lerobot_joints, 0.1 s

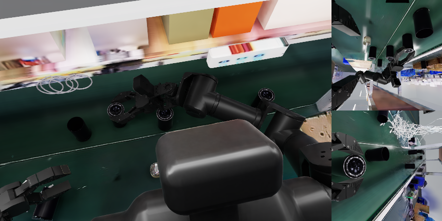R joints -40 -23 57 -99 -32 35 27, 448 179 97, 15 86 -49, 98 -17 0, 62. L joints 76 49 69 -117 126 75 -22, 202 296 207, 32 -88 -35, 12 -32 94, 100. Camera 0 73 881, 46 -9 -88, -20 -98 0
{"right_j1.pos": -40.5, "right_j2.pos": -22.5, "right_j3.pos": 57.1, "right_j4.pos": -98.5, "right_j5.pos": -31.8, "right_j6.pos": 35.4, "right_j7.pos": 27.3, "right_grip.pos": 57, "left_j1.pos": 76.2, "left_j2.pos": 48.7, "left_j3.pos": 69.4, "left_j4.pos": -117.3, "left_j5.pos": 126.4, "left_j6.pos": 75.3, "left_j7.pos": -22.4, "left_grip.pos": 93}

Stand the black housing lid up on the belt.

{"right_j1.pos": -40.4, "right_j2.pos": -22.5, "right_j3.pos": 57.2, "right_j4.pos": -98.3, "right_j5.pos": -31.8, "right_j6.pos": 35.3, "right_j7.pos": 27.3, "right_grip.pos": 28, "left_j1.pos": 76.2, "left_j2.pos": 48.7, "left_j3.pos": 69.4, "left_j4.pos": -117.3, "left_j5.pos": 126.4, "left_j6.pos": 75.3, "left_j7.pos": -22.4, "left_grip.pos": 93}
